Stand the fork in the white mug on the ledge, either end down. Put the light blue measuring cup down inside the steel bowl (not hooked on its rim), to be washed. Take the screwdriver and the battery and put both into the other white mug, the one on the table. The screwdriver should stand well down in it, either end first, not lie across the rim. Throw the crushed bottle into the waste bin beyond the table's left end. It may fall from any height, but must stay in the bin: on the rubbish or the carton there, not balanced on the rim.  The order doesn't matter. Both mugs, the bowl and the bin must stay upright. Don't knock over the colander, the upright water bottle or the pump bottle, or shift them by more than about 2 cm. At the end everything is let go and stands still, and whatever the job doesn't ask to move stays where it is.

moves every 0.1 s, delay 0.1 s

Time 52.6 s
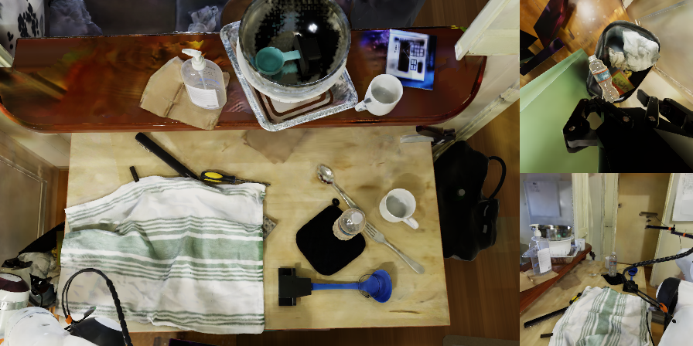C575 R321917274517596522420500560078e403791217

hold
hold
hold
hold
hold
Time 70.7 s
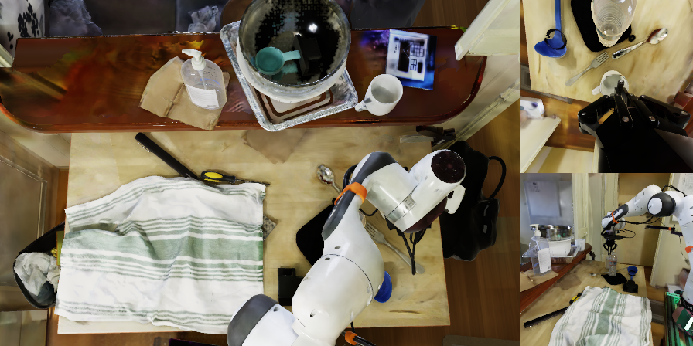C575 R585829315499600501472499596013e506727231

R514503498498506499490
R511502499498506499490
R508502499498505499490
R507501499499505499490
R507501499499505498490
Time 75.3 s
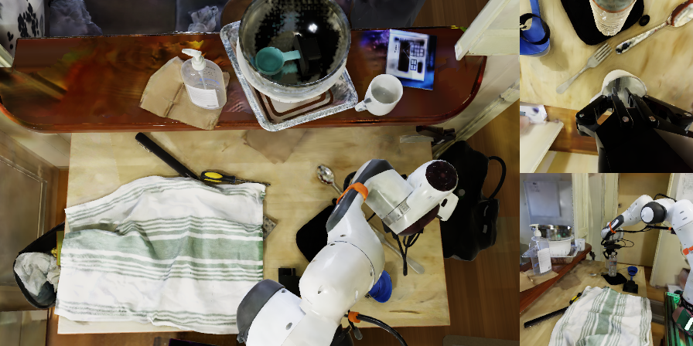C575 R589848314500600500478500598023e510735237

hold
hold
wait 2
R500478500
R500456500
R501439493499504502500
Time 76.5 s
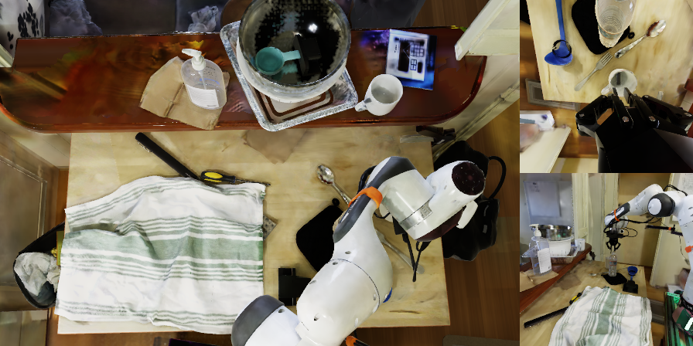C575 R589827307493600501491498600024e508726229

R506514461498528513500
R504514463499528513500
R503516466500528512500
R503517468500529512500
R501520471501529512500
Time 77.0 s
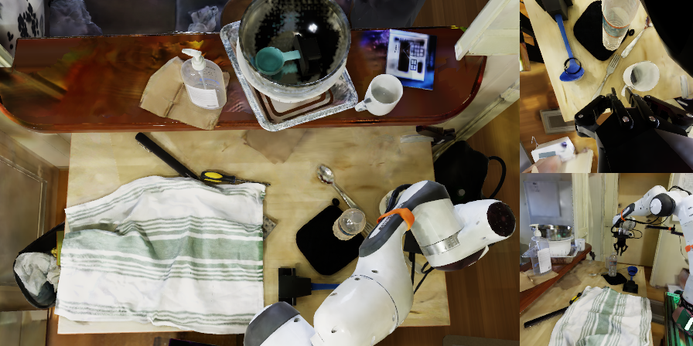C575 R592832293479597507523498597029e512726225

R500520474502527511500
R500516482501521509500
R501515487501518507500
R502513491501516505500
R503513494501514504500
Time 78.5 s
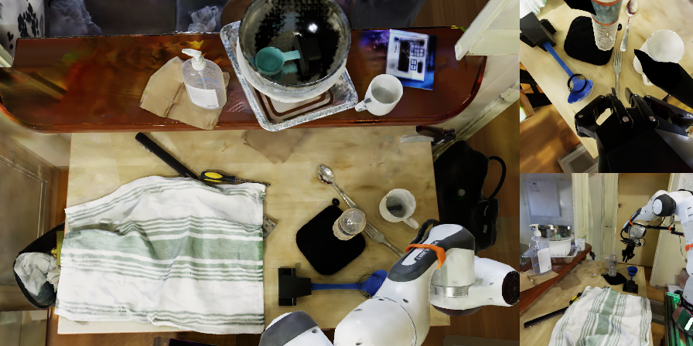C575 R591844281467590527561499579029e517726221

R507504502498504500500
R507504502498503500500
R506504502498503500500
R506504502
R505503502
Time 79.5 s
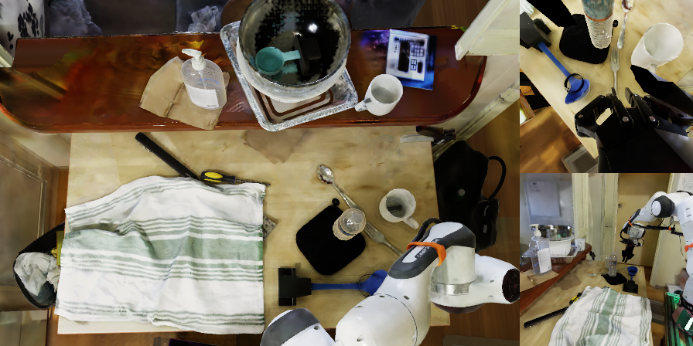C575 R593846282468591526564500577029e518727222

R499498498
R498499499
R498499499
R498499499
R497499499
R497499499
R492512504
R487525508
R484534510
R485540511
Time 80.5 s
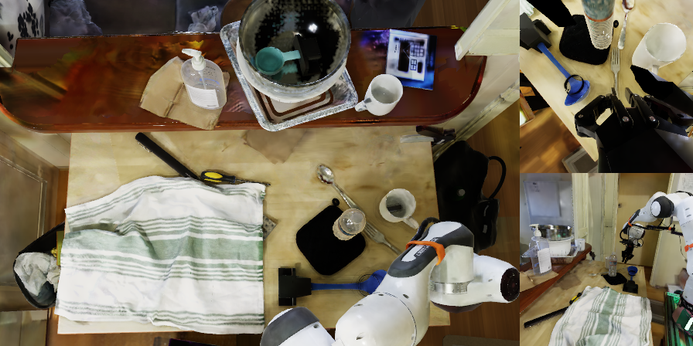C575 R591848283467591526564502577029e518728223

R489537510
R492531509501499498500
R495523506502498497500
R497516505502498497500
R499511503502498497500
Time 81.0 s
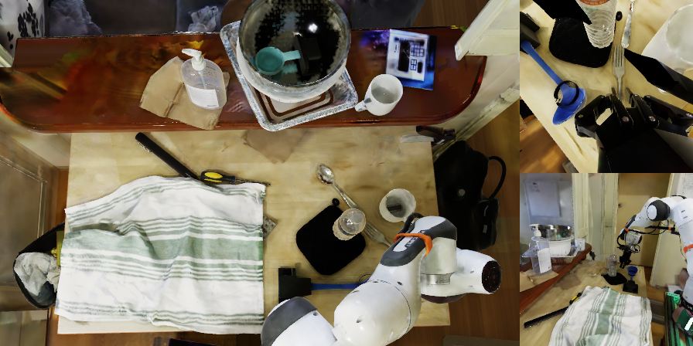C575 R587859286466591525565503576029e519732227

R499507503502499498500
R500505502502499498500
R500505502502499498500
R500505501502499498500
R500505501502499498500
R499504501502499498472
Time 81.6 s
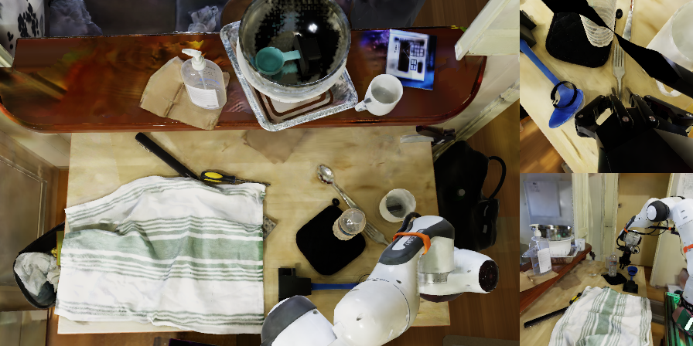C575 R587860286467591525565502576029e519732228

R500502500501499499472
R500500500501499500475
R501499500501500500484
R501499499501500500493
R501499500500500500494
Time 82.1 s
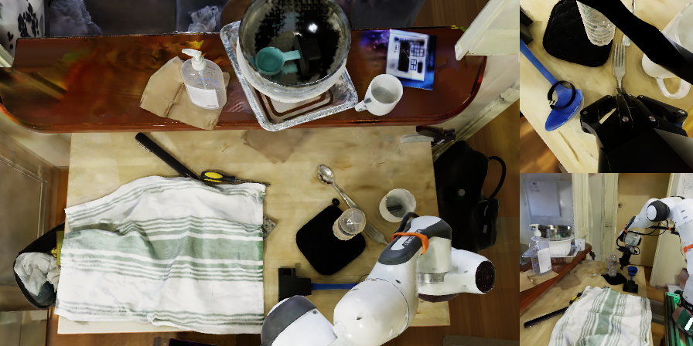C575 R586862287468591526564501577006e519732228

R500499500500500500494
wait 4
R504484499
R508470498
R517452493
R522438487
R517450486
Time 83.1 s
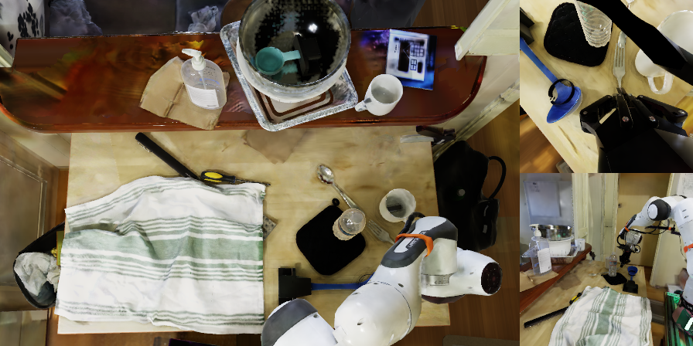C575 R590855287469591528563498577006e519731226

R509467488497501502494
R500485491496501502494
R496497494495500503494
R495500495495500503494
R496500495495501502494
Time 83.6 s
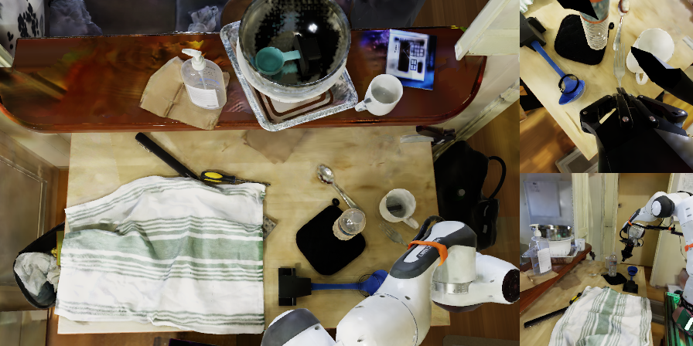C575 R594845285469590529563497577006e518727222

R498499497496501501494
hold
hold
hold
hold
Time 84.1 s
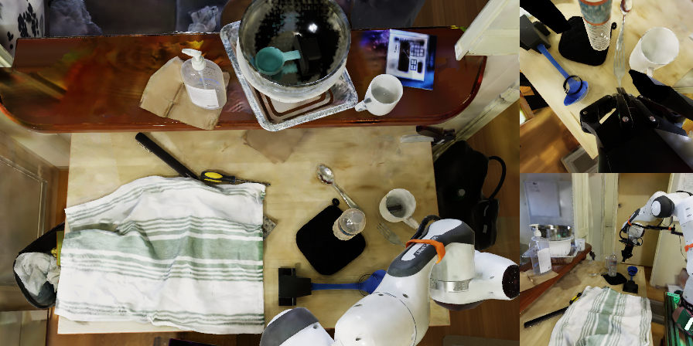C575 R593845284468591526564500577006e517727223

hold
hold
hold
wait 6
R504486502498493496494
R508472502494487492494
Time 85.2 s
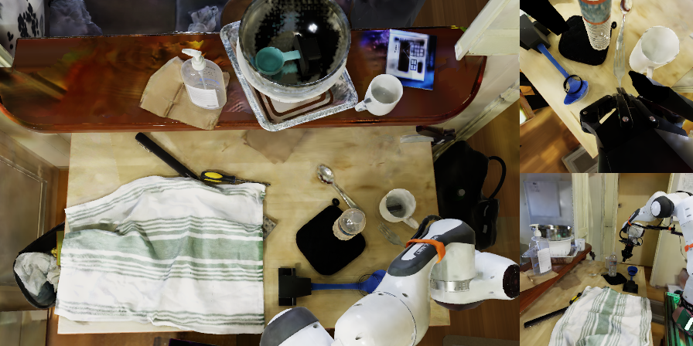C575 R593845283468591526564501577006e517727223

R508459508492481488494
R506451513492479486494
R502449518493480486494
R499450520494481486494
R497454521495482487494
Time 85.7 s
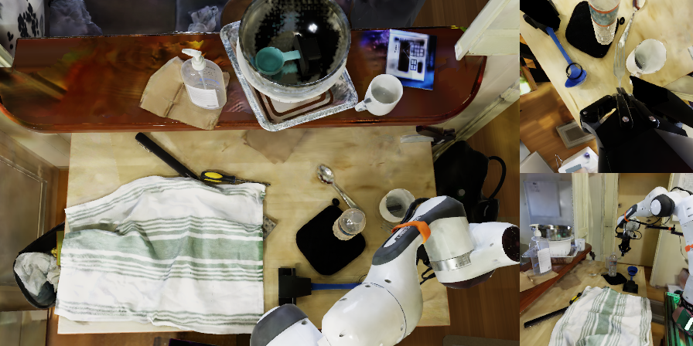C575 R597832288479597510544501590006e513726224

R496456523495482487494
R495459525496483488494
R494460527497483488494
R494462528498483488494
R493462529498483488494
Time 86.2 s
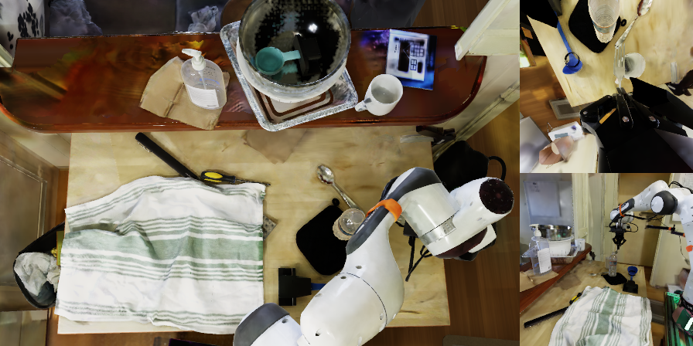C575 R597817299496600500523501597006e507724226

R492459536499481487494
R491455544499479485494
R489453550500478484494
R488453555501477484494
R488454558502477484494
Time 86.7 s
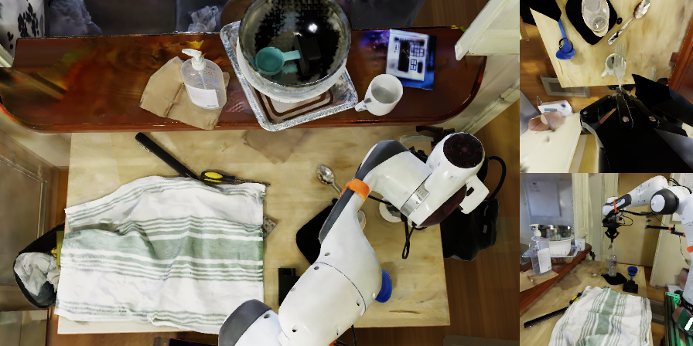C575 R593801315514599498502502600006e502723228

R490456559503477484494
R491459561504477484494
R492461562504476484494
R494468558504478485494
R495473554504480487494
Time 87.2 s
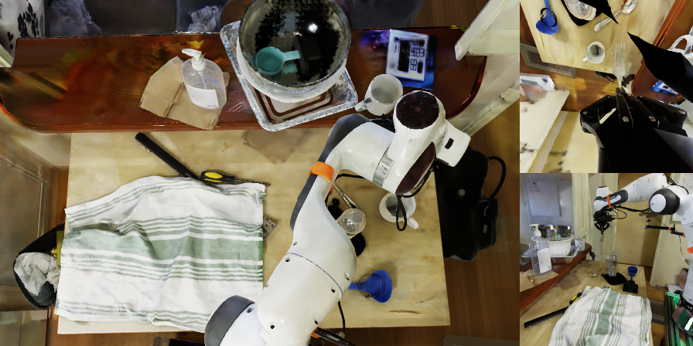C575 R588784336533594508477500597006e497724231

R496477550504481488494
R496478548504482488494
R496478548505482488494
R494479549505481488494
R493480550506481487494
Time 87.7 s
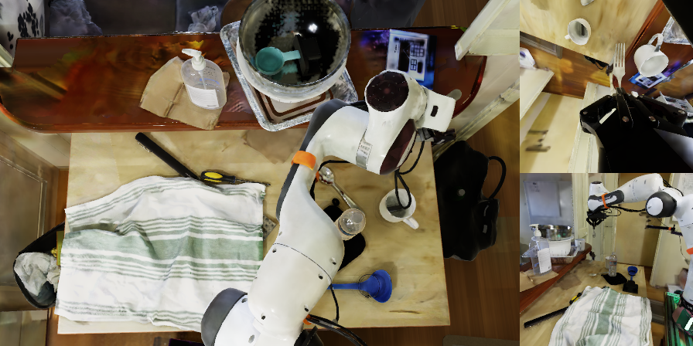C575 R585775353544588521458500591006e496727235

R492482550507480487494
R492484550507480487494
R494489536505485491494
R495492534505485491494
R495494532506485491494
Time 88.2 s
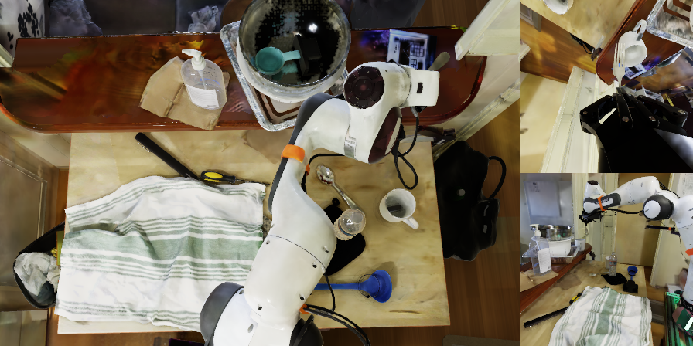C575 R581769369549579536441500581006e495730239

R495495532506485491494
R496497524505488493494
R497500520505489494494
R497501517504490495494
R497502514504490496494
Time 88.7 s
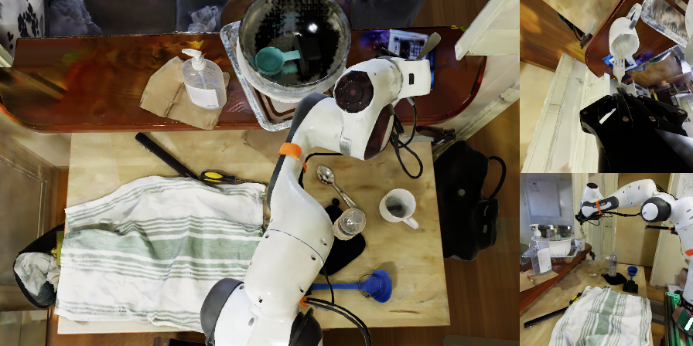C575 R579768378551572547432500573006e495732241

R497504512504491496494
R497504510504492496494
R497504509503492497495
R497504509503492497494
R497503508503492497494
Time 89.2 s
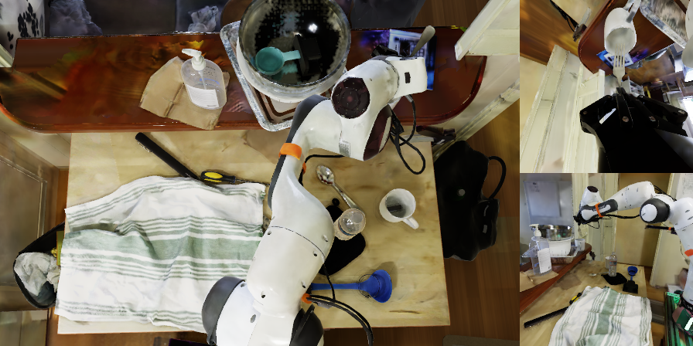C575 R578769383550568553427500568006e496733241

R498502505503494498494
R499501502502495498495
R499500501501496499495
R499500500501496499494
R499500500501496499494
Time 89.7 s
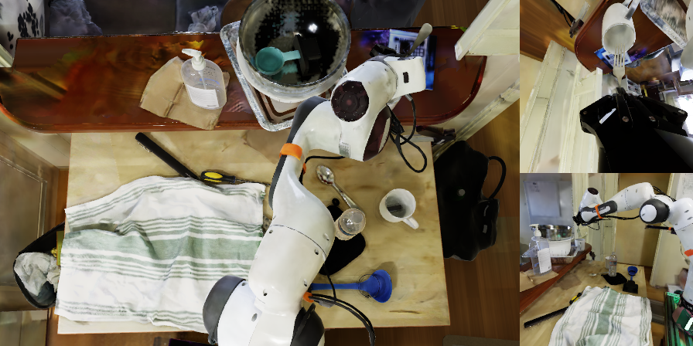C575 R578769385550566556425500566006e496733242

R499500499501497500494
R499500498
R498499497
R497498497
R497498497
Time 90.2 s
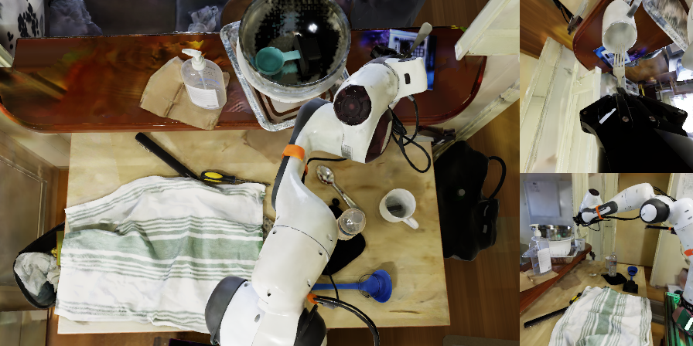C575 R578770385549565558423501564006e497733241

R498498497
R499499498
hold
hold
hold
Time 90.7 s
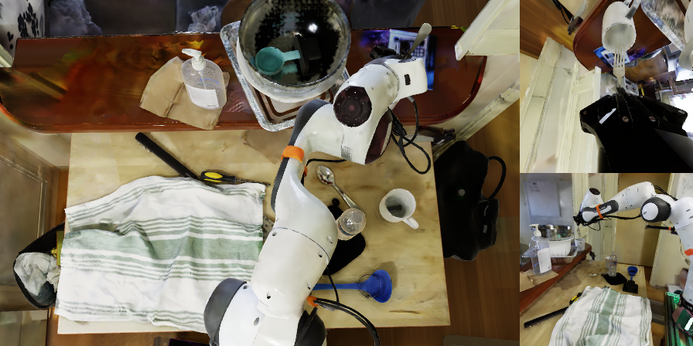C575 R577769385548566558423500564006e497732241

hold
hold
hold
R500516501
R501530502
R501542502
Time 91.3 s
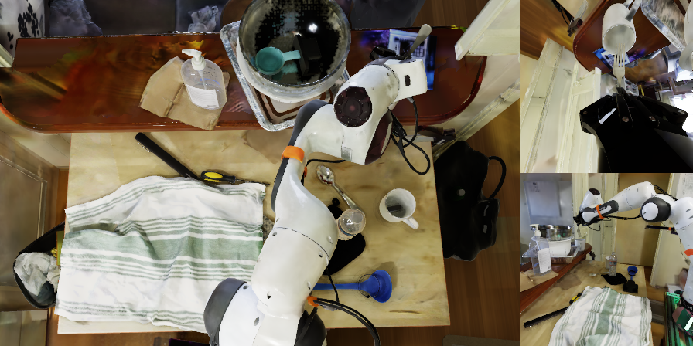C575 R577771384548566558423500564006e497732241

R502545504
R502536505
R503530505
R503523505
R504520504502502498494
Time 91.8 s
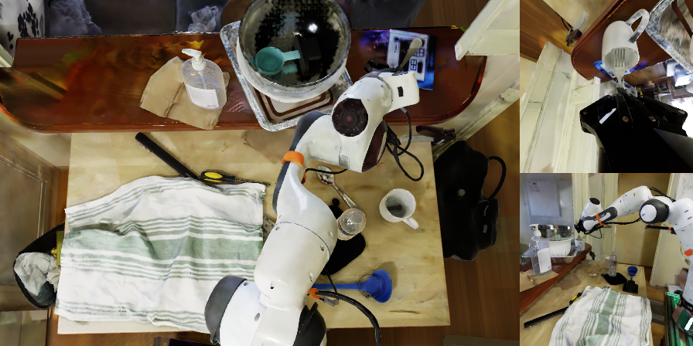C575 R577785384546568557422500562006e497734242

R504514504502502498495
R504513505502502498495
R505511505502502498494
R505510505503503498495
R505510505503503498495
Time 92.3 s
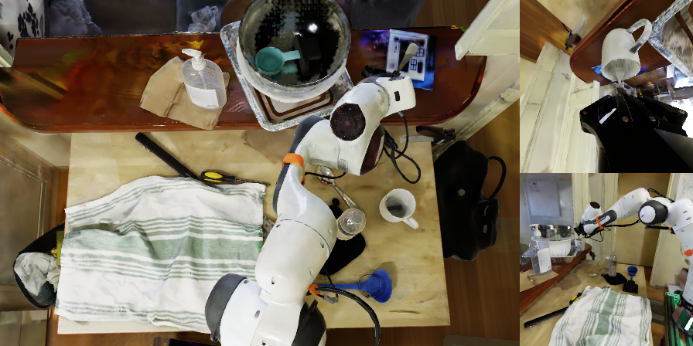C575 R576790384546568558421501562006e497735243

R505509505502503498495
R505509505502502498495
R505509505502502498494
R505506505502502498494
R505504505502502498495
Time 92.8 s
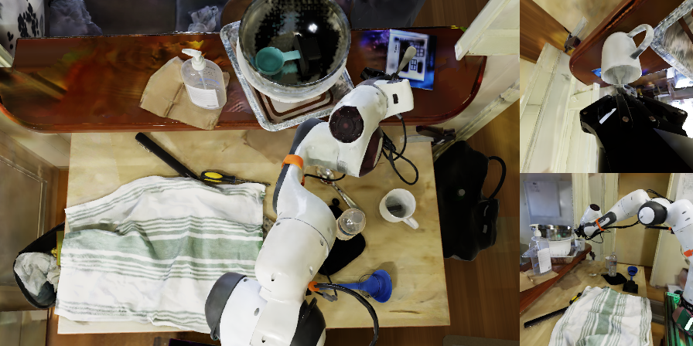C575 R576794384546568557422501562006e497736244

R505502505503502498495
R505501505503502498524
R505501505502502498524
R505502504502502498523
R503501504501502499514
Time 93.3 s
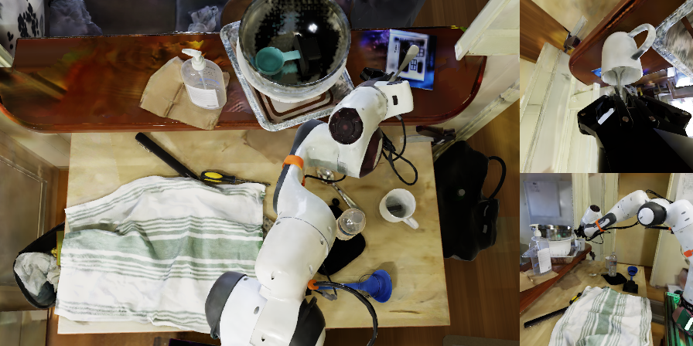C575 R577794384547567558422500563020e497736244

R502500503501501499505
R502499503
R502498502
R502498501
R501499501
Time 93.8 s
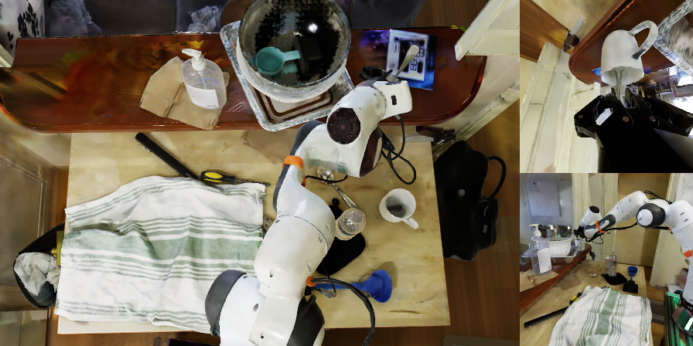C575 R578794385548566558423500564030e497737245

hold
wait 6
R490484487
R480468476
R473462465497503503500
R467463454494505506500
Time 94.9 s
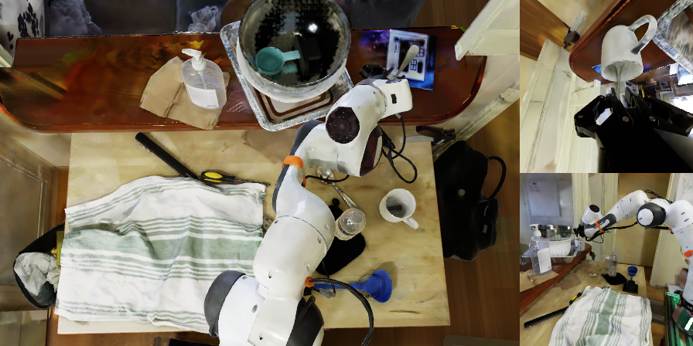C575 R577790384549564559423501564030e496735244

R465471447491507509500
R464483443488509512500
R463494441487511514500
R461505443487512514500
R459512446487512514500
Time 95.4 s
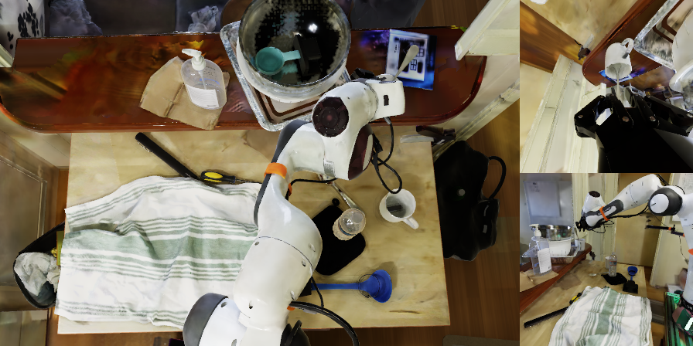C575 R568780371548574546430501572030e489724234

R457518450489511514500
R457521453490510514500
R457522454491510513500
R456524456491509513500
R455524457492508513500
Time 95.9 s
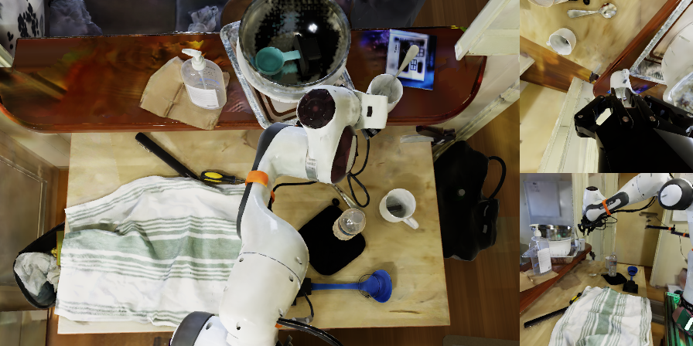C575 R556786357542586529442501581030e485718227

R454525459493508513500
R453526460494508513500
R451527461494507514500
R449527463495507514500
R448528464495507515500
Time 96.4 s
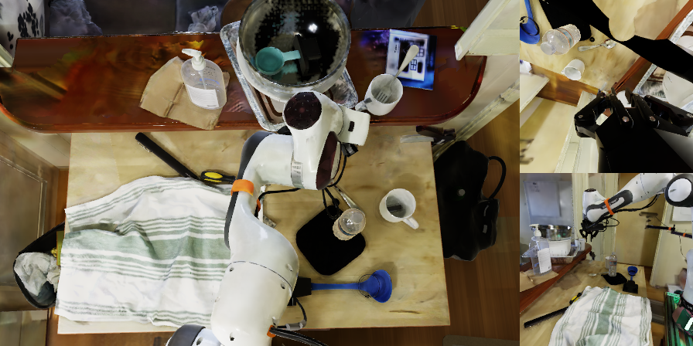C575 R544795347535592516452503587030e483715223

R447528465496507515500
R447528465496507515500
R447528466496507515500
R447529466496507515500
R447528467496507515500
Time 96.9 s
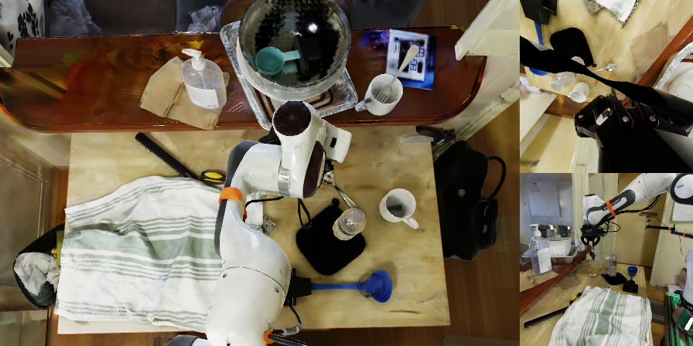C575 R531805338525597508460502592030e481714220

R447529469497508515500
R447529470497508516500
R447528471497509516500
R447528474497509517500
R447528477497510518500
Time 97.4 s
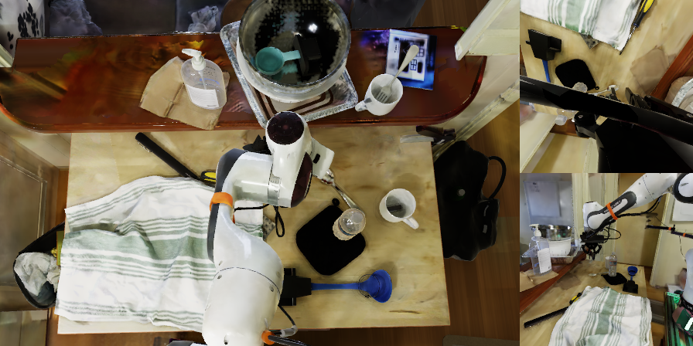C575 R517817331511599502470502595030e480713219

R448528479497510519500
R449530483497511519500
R450532487497512520500
R451534493497513521500
R453535498497514522500
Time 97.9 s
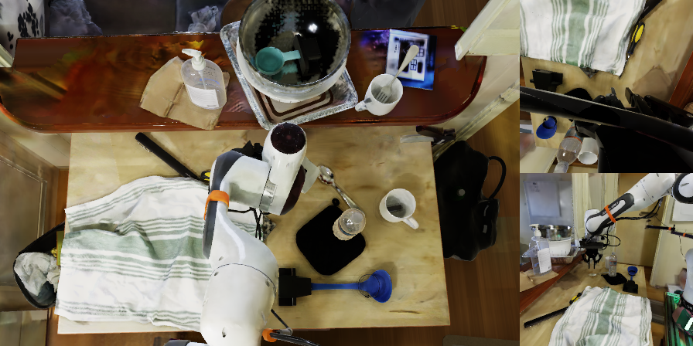C575 R501828326491600498483501599030e480714221

R456534505498515523500
R461532509499514522500
R469523510500511518500
R475518514502508516500
R478513517503507514500
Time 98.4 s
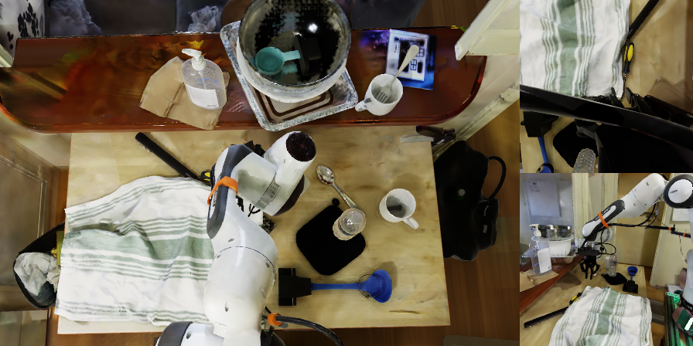C575 R489840327468595498502503600030e480718228

R480510517503506513500
R482509516503505512500
R483507514503504511500
R485505511503503509500
R486504510503502509500
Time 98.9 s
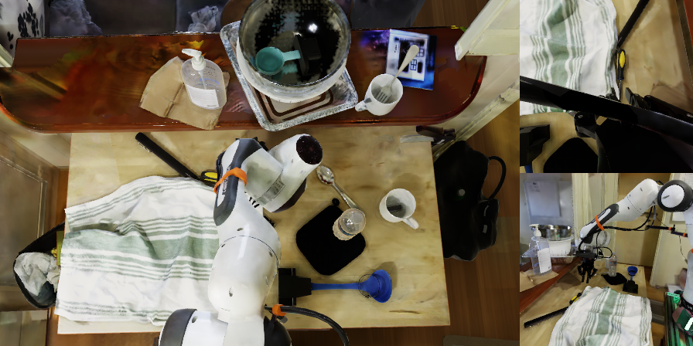C575 R485845331458591502511502599030e481721232

R487503510503502508500
R487503510503502508500
R487503510503502509500
R488501508503501508500
R490500506503500506500
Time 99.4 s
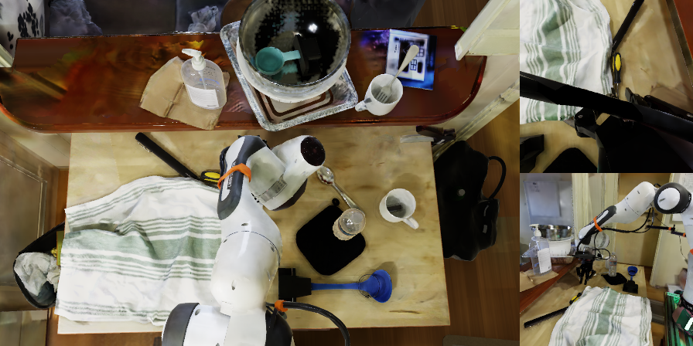C575 R483847334454588505515502599030e482723235

R491498504503499505500
R490497503503499505500
R490496502503499505500
R491497502503499505500
R493497501502499504500
